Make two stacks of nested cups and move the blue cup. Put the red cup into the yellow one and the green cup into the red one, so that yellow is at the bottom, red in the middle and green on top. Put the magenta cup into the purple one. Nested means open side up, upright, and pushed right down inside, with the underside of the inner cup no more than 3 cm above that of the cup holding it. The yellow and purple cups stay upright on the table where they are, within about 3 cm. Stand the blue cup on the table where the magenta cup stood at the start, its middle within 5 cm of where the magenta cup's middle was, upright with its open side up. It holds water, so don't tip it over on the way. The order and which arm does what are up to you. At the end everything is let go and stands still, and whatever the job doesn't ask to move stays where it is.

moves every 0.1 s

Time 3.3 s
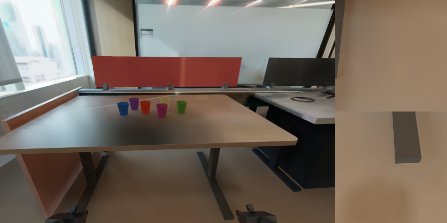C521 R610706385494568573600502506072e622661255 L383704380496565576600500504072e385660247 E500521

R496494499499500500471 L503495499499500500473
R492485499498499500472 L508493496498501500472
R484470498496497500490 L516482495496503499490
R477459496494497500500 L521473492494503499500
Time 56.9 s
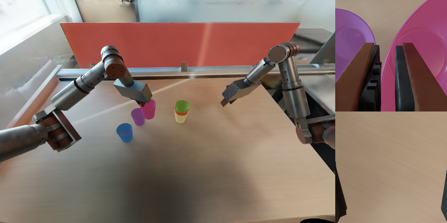C547 R572622377476595518587512548043e627604320 L466623376522595520589489455006e396595326 E500547

L459500527
L466500522
L478499514
L486499509
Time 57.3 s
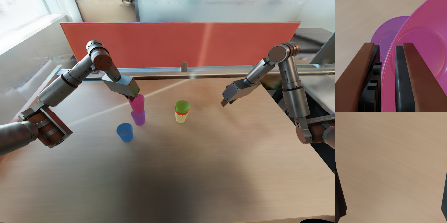C547 R572622377476595518587512548043e627604320 L454623384522595520589489456006e387593327 E500547

L494500504
L498500502
hold
hold
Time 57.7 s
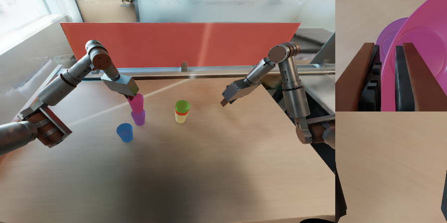C547 R572622377476595518587512548043e627604320 L453623385522595520589489456006e386593327 E500547

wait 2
L499506499
L499513498499501500495
L499526498
L499535499
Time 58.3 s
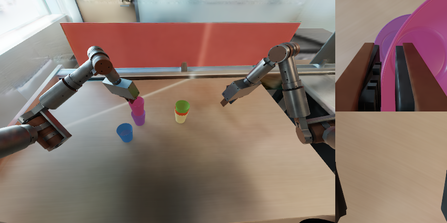C547 R572622377476595518587512548043e627604320 L453630385523595520589488455006e385596325 E500547

L499532499
L499525499
L500519499
L500516499
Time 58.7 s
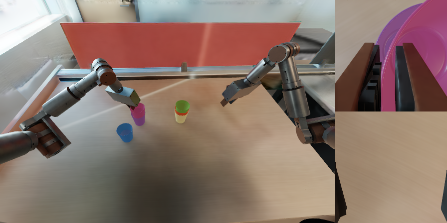C547 R572622377476595518587512548043e627604320 L453640384523595519589488455006e384601323 E500547

L499509500500500500539
L499503499500500500539
L500500500500500500522
hold
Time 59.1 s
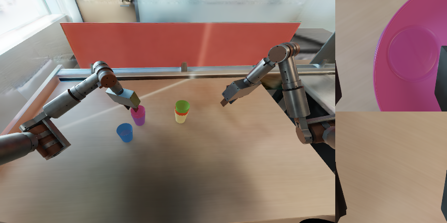C547 R572622377476595518587512548043e627604320 L453642384523595519589488455044e384602322 E500547

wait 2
L500494500
L500488500
L499477498
L498469495
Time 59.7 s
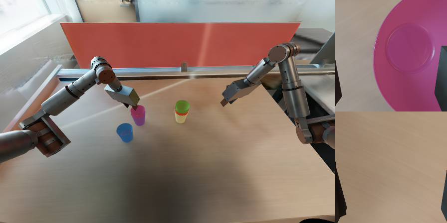C547 R572622377476595518587512548043e627604320 L452636383522596519589488455044e383601323 E500547

L494474484
L489482475
L483492462
L479498452
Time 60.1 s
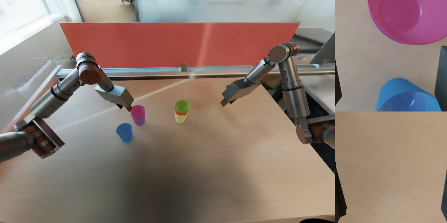C547 R572622377476595518587512548043e626604320 L447629370522595520589488456044e378603321 E500547

L480502456
L483502463501500500500e488521484
L489501475e494515488
L494501484
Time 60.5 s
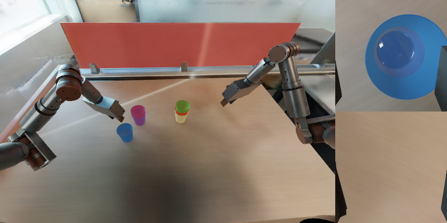C547 R572622377476595518587512548043e626604320 L441629356522595520589489455044e373610315 E500547

L497500493
hold
hold
hold
L499506501
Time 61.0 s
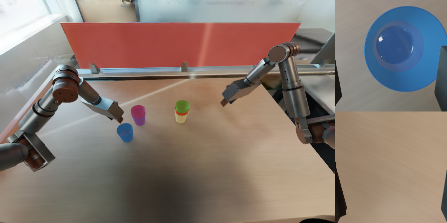C547 R572622377476595518587512548043e627604320 L441629355523595520589489455044e373611315 E500547

L499512502
L497525504499499500500
L497536507
L497537504
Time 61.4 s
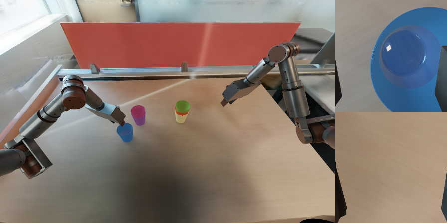C547 R572622377476595518587512548043e627604320 L440638357523595520589488456044e370615311 E500547

L498534500
L499525499
L499517499
L499508500
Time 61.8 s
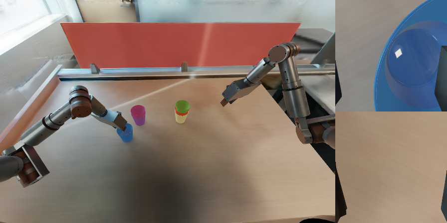C547 R572622377476595518587512548043e627604320 L440649358523595520589488456044e368619306 E500547

L499502499
L500500500
hold
L500500500500500500460
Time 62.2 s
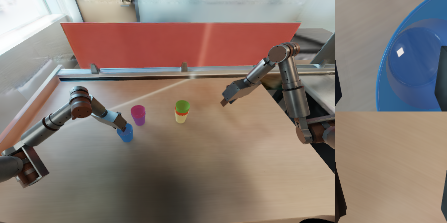C547 R572622377476595518587512548043e627604320 L440650358523595520589488456034e368619306 E500547

L500500500500500500460
L500500500500500500477
L500500500500500500494
L500500500500500500494
L500499500500500500494
L500496500
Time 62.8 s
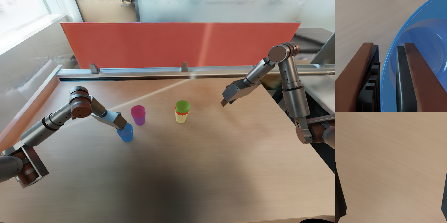C547 R572622377476595518587512548043e627604320 L439650358522595520589488456007e368619306 E500547

L500493500
L501491500
L501490500
L500494500
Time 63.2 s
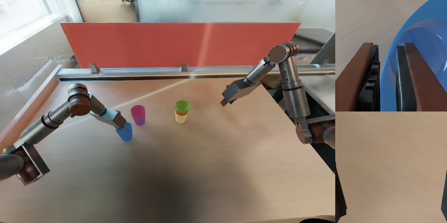C547 R572622377476595518587512548043e627604320 L439647358522596520589489456007e368618307 E500547

L500498501
hold
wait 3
L501495499
L502490499
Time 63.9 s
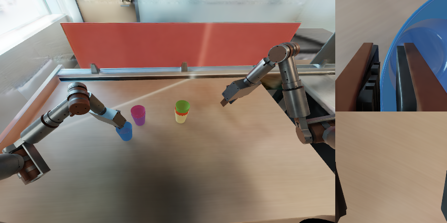C547 R572622377476595518587512548043e626604320 L439646357522596520589489456007e369617308 E500547

L511489499
L520491498
L533495496
L543498495
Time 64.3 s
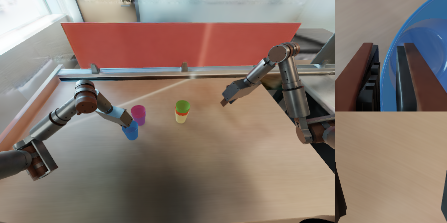C547 R572622377476595518587512548043e627604320 L450643356522595520589488457007e378616311 E500547

L549499493
L551499493
L552499493
L552498493
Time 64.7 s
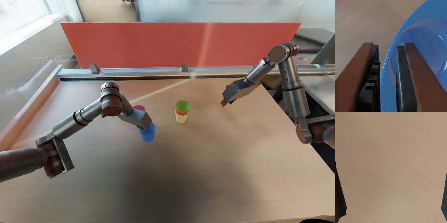C547 R572622377476595518587512548043e627604320 L468643354522596520589488457007e393615314 E500547

L552499493
L553499493e547493497
L552499492e546491496
L552498492
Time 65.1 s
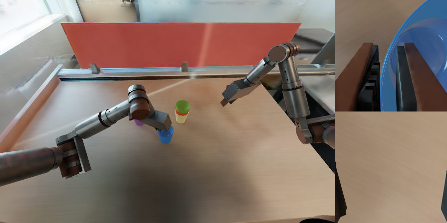C547 R572622377476595518587512548043e627604320 L493643352522596520589488457007e413611313 E500547

L544498494
L538498494
L526499496
L516499497
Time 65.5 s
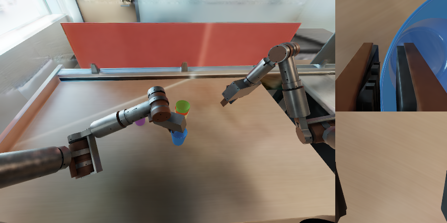C547 R572622377476595518587512548043e627604320 L507643350522596519589488456007e425607312 E500547

L507500499e502493504
Le498495504
hold
hold
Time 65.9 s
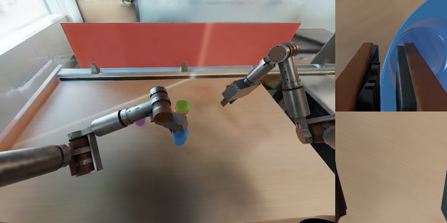C547 R572622377476595518587512548043e627604320 L508643350522596519589488456007e425606313 E500547

hold
L500503500
L500507500501501500494
L500512500
L499516500
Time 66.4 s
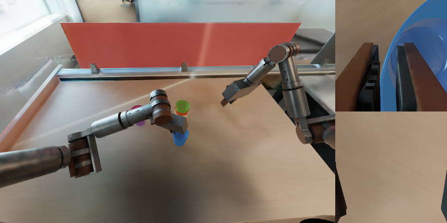C547 R572622377476595518587512548043e627604320 L508645350523595520589488455007e424607313 E500547

L499514500
L499510500
L500505500500500501538
L500502500500500501538
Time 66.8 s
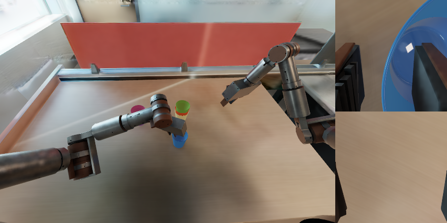C547 R572622377476595518587512548043e627604320 L508650350522595520589489456022e423608312 E500547

L500501499500500500522
hold
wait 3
L500494500
L500487500
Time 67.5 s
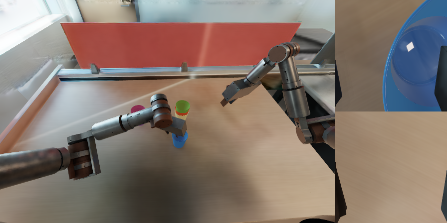C547 R572622377476595518587512548043e627604320 L507649350522595520589489455044e423608312 E500547

L497475499
L493465497
L481467491
L469473486
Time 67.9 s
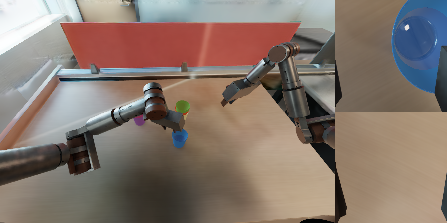C547 R572622377476595518587512548043e627604320 L502636347522595521589489455044e421606314 E500547

L456479480
L448481476
L453485479
L461488482
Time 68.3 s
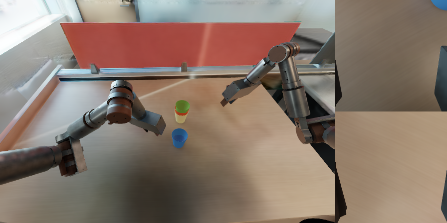C547 R572622377476595518587512548043e626604320 L482628337522595521589489455044e411611314 E500547

L474492487
L485495493
L493498497e492497504
Le495496504
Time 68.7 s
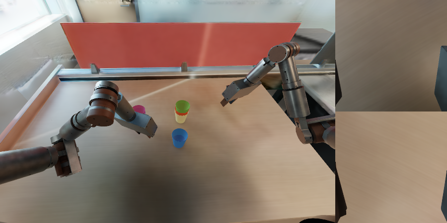C547 R572622377476595518587512548043e627604320 L476626334522595520589489456044e407612314 E500547

hold
hold
hold
hold
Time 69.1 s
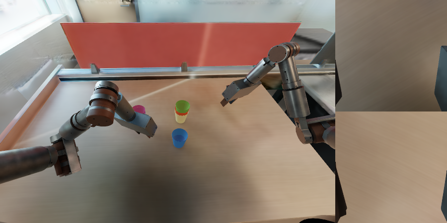C547 R572622377476595518587512548043e627604320 L476626334522595521589489456044e406612315 E500547

hold
hold
hold
hold
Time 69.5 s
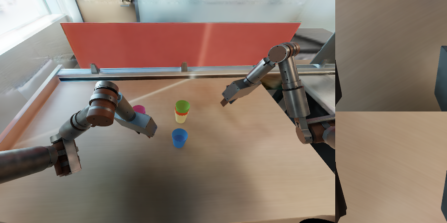C547 R572622377476595518587512548043e627604320 L476626334522595521589489456044e406612315 E500547

hold
hold
hold
hold
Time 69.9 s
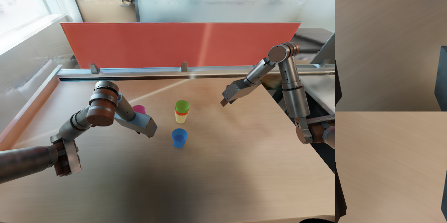C547 R572622377476595518587512548043e627604320 L476626334522595521589489456044e406612315 E500547

done
